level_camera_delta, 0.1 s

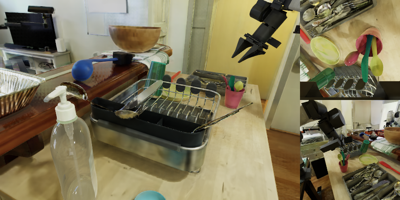R 346 160 724, -43 89 14, 52 37 -77, 31. Camera 380, 1 44 90, 100 -2 0

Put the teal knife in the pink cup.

done
